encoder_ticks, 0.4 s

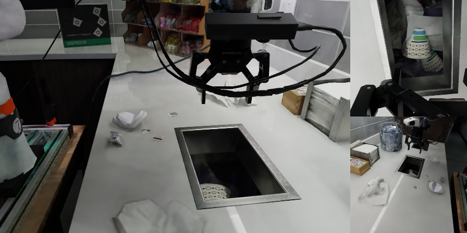R joints -32 0 26 -134 2 135 -94, 501 -57 125, 0 1 -100, -100 8 0, 88. Camera 357 -534 330, 8 90 -44, 100 -9 0
1680,2044,2340,522,2066,3582,980,88

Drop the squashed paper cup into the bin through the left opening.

done
